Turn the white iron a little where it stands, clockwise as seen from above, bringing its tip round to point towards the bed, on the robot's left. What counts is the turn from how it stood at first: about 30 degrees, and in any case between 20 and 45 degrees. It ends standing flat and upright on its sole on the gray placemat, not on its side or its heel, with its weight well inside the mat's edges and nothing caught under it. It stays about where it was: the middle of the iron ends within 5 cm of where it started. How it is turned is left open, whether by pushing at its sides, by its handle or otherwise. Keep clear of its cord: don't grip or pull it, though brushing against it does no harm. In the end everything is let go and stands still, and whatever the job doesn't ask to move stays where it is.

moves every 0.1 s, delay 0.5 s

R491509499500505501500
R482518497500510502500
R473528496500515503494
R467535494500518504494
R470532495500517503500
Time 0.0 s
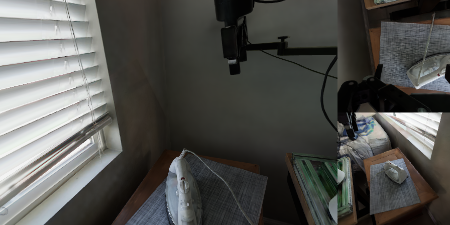C521 R542522365520598508452517414087e626433293

R469533495499517503500
R468534496499519503500
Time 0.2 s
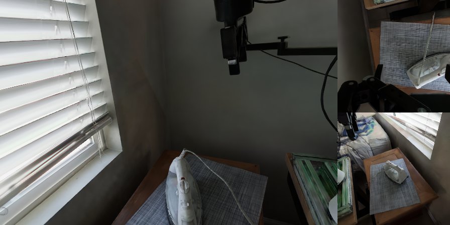C521 R541522365519598508450517415087e626433293

R472530496499517503500
R472532497500517503494
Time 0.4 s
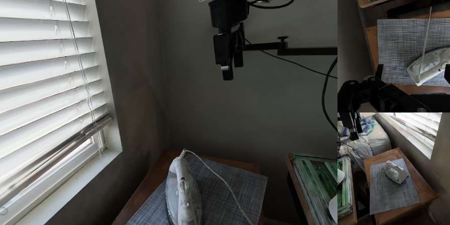C521 R538526365517598507444516419084e623431295

R471535497500519504494
R474531497500517503500
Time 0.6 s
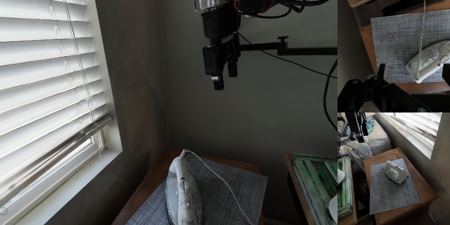C521 R533531364516599506437515424081e619429297

R474534497499518503500
R473536497499519504500
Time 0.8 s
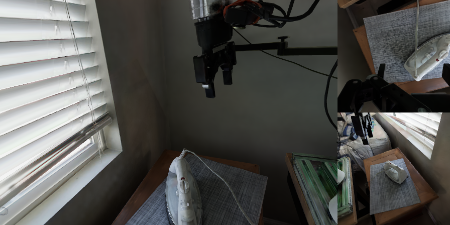C521 R529536363515599504431514429081e614427299

R476532498499517503500
R476535498500517503494
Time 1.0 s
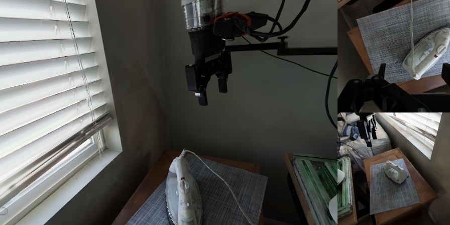C521 R525540363513599504425512435078e609426302

R475538498500518503494
R477534499500517503500
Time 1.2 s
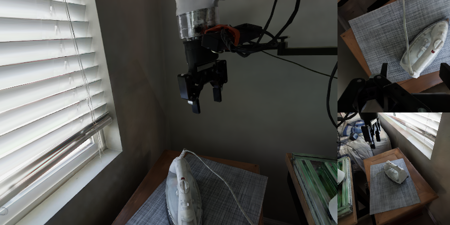C521 R521545362512599503419511442075e605425304

R478538499499518504500
R479539499499519504500
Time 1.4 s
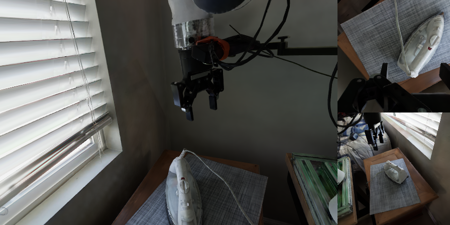C521 R518550361510600502415509449075e600424307

R481536500499517503500
R484535500499515503494
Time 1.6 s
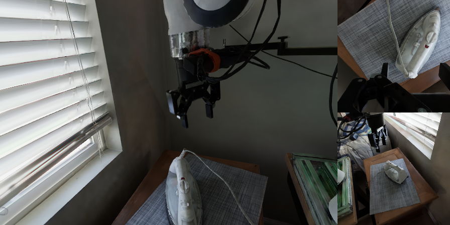C521 R515555361508600502411508456072e595423310

R486531500499514503494
R488527501499513503495
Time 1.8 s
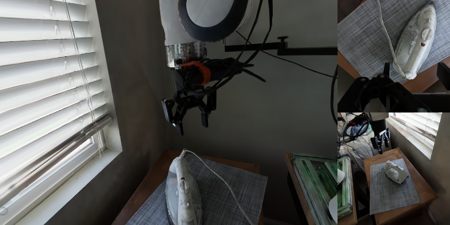C521 R512560360507600501407507464069e589423313

R490522501499511502500
R491518501499509502500
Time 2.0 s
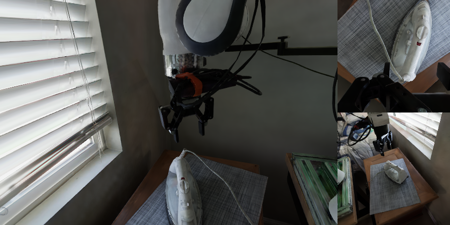C521 R509565360504600501404504472069e584424316

R491515501500508502500
R492509501500506501500
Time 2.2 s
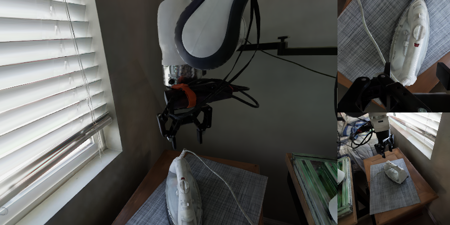C521 R507571360503600501402503478065e580424319

R493508501500504501500
R494508502
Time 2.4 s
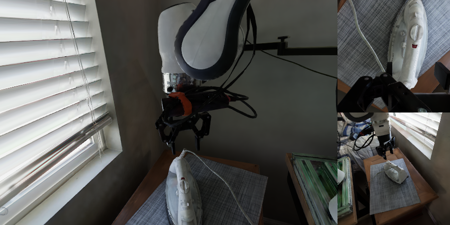C521 R506575360502600500401502484063e576425321

R494509502
R495510502500502501500
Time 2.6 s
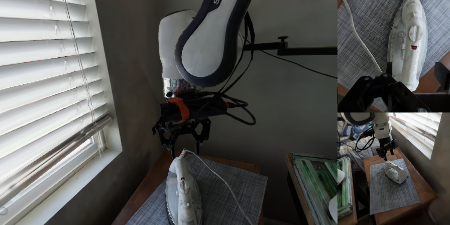C521 R506577360501600500401501488063e573426322

R495509502
R495506503
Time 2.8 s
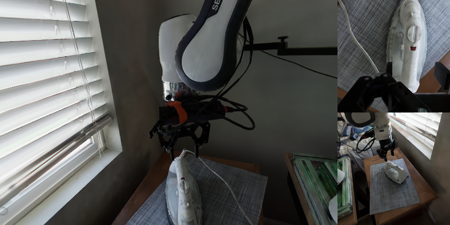C521 R505579359501600500400501491063e572427323

R496503503
R496501503
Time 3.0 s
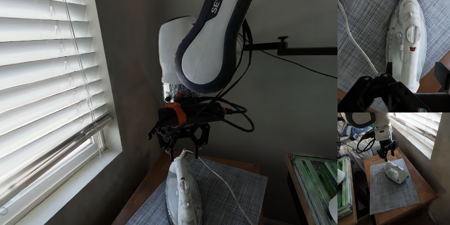C521 R505580359500600500400500491063e571427324

R496500503
R496500503
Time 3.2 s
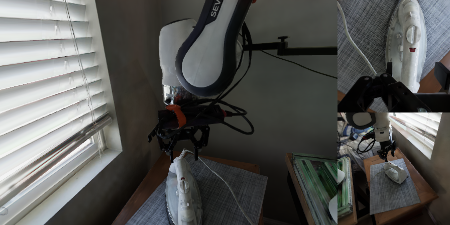C521 R505581359500600500400500492063e570427325

R496501503
R498501502
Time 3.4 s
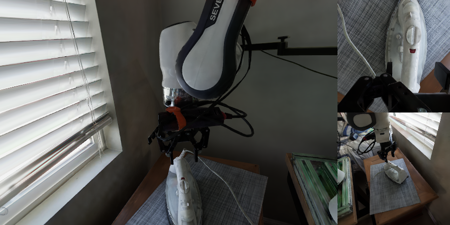C521 R505582359500600500400500492063e569428325

hold
hold
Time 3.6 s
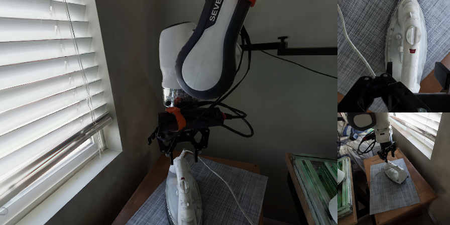C521 R505582359500600500400500492063e569428325

hold
hold
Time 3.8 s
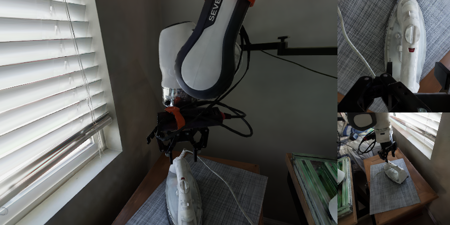C521 R504582360500600500400500493063e569428326

hold
R499514499500501499500
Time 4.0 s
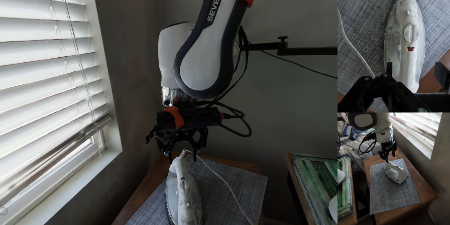C521 R504582360499600500400500493063e568428326

R499527499500503500500
R499529499
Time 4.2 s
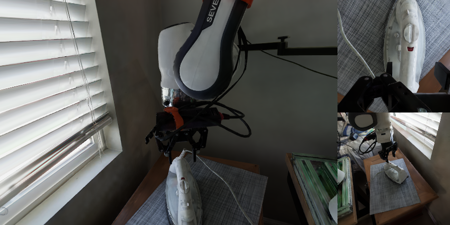C521 R504582360500600500400500493063e568428326

R499533499
R499531501
R499528502
R499525503
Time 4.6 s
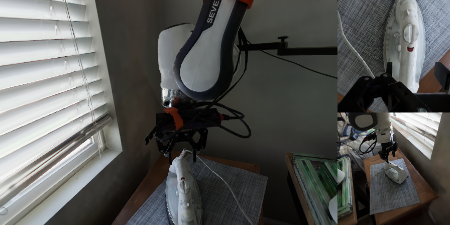C521 R504583360499600500400499494063e567429327

R499518502500501499500
R499514502
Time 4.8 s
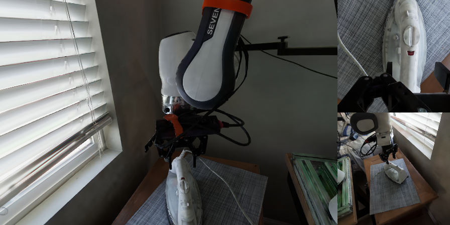C521 R504588359499600500400499495063e564430329

R498511502
R499510502
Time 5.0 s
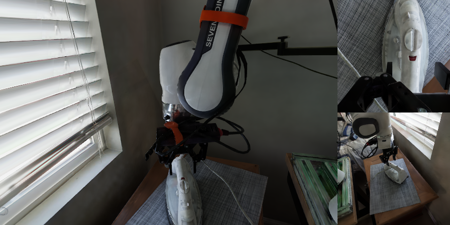C521 R504592359499600500400499496063e560432332

R500510502
R500509501
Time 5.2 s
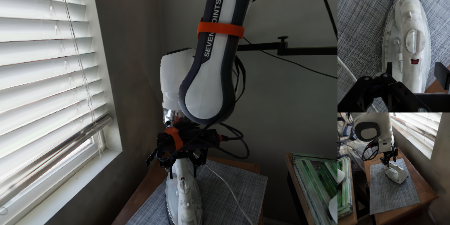C521 R504596359499600499400499496063e557434334

R500508501
R500507502
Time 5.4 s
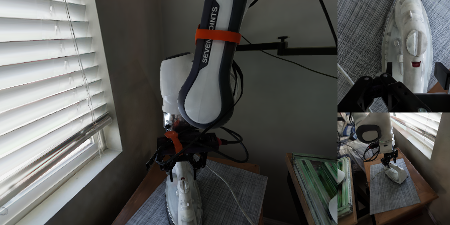C521 R504598359500600499400500497063e555436335

R500506502
R501504502
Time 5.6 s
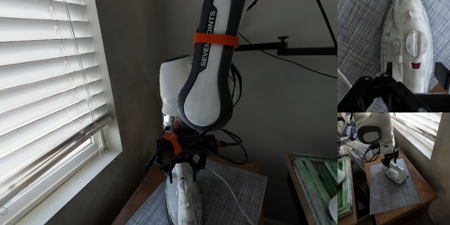C521 R503599359500600499400499497063e554437336

R501503502501500499460
R501501502501500499460
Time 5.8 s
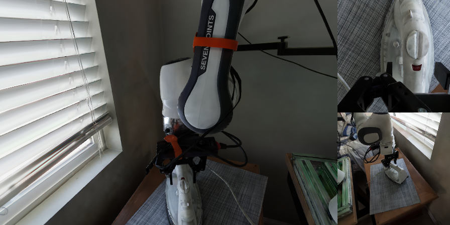C521 R503600359500600499400500497063e553438336

R500500502501500500460
R501500502501499500460
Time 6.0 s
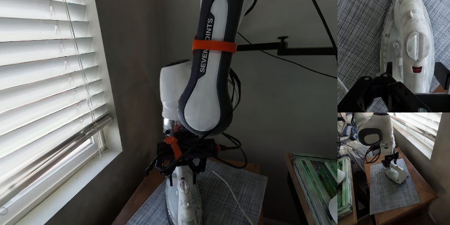C521 R503601359500600499400500497063e552438337

R501500502501499500461
R501500501501499500466
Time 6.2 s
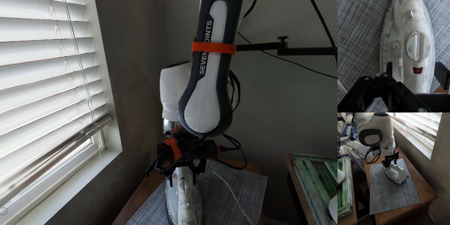C521 R503602359500600499400500497061e551439337

R501500501501499500466
R501500501501500500465
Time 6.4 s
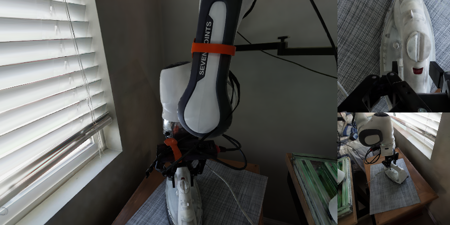C521 R503602359500600499400500497044e551439337

hold
hold
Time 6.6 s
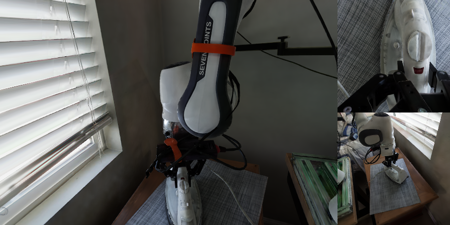C521 R503602359500600499400500497035e551439337

hold
hold
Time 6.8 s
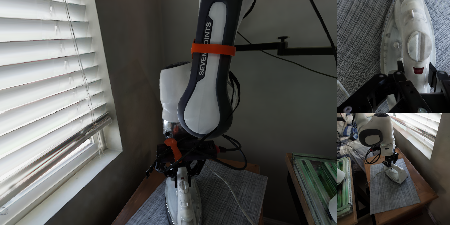C521 R503602359500600499400500497035e551439337

hold
hold
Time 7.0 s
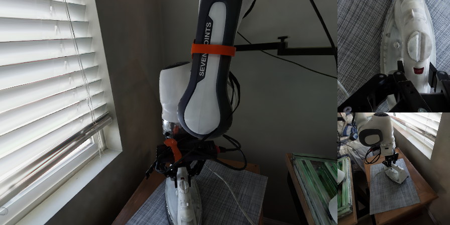C521 R503602359500600500400500496035e550439336

hold
hold
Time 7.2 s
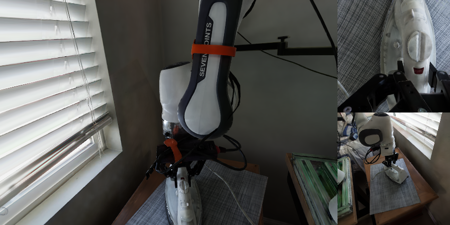C521 R503602359500600500400500496035e550439336

R500497500500502500490
R500494500500503500490
R501493500500508500490
R501492500500513500490
R502492499500518500490
R502492497500521500490
R502492496499523500490
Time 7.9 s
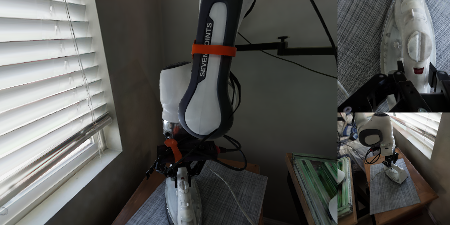C521 R503602359500600500400500497035e550439336

R502492494499524500490
R502492494499523500490
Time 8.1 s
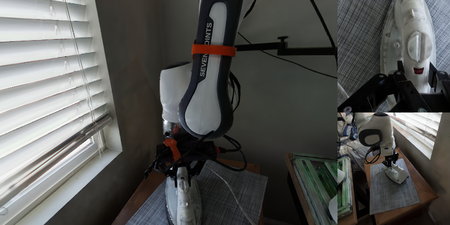C521 R503602360500600500400500500035e550439336

R502492493499522500490
R502495493499520500490
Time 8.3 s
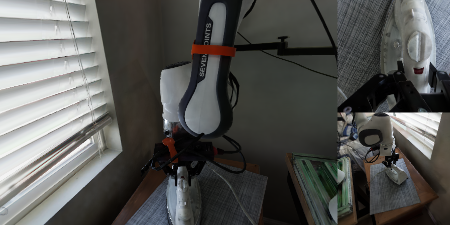C521 R504602361500600501400500509035e550439336

R502497492499517500490
R501498492499513500490
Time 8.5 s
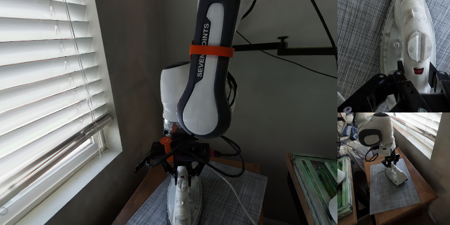C521 R504602361500600501402500520035e550439335

R501500492499509500490
R501500492499506500490
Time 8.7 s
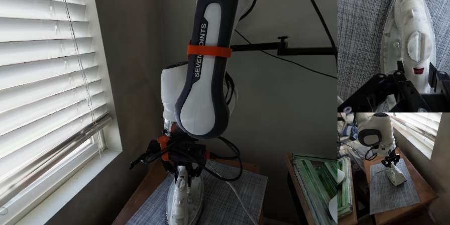C521 R504602361500600501405500531035e549439334

R501500492499504500490
R501500492499503500490
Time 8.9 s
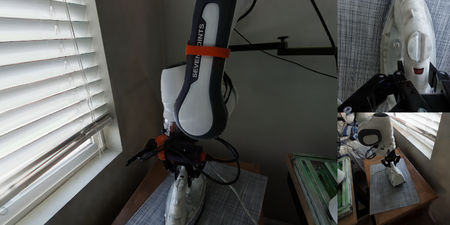C521 R504602361500600501408499539035e549439334

R501500492499503500490
R501500492
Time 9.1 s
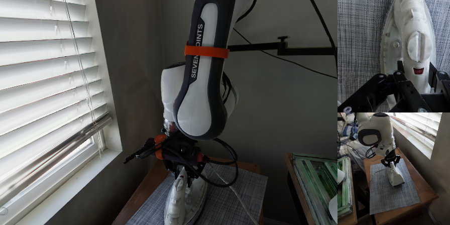C521 R504602361500600501410499544035e549439333

R501500492
R501500493
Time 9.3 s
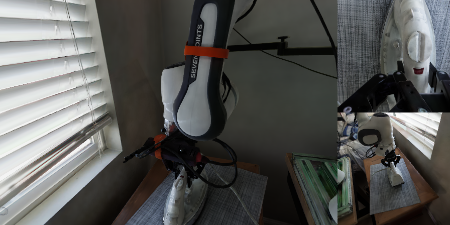C521 R504602361500600502411499546035e549439333

R501500493
R501500494
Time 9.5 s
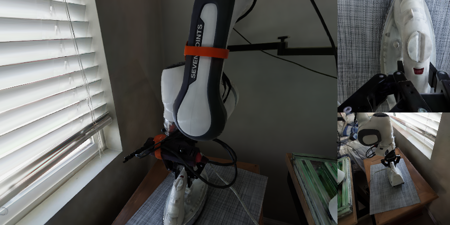C521 R504602361500600502412499547035e549439333

R501500494
R500500497499499500516
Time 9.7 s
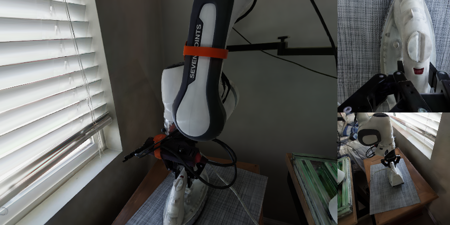C521 R504602361500600501412499548035e549439333

R500500500499499500516
R500500500499499500527
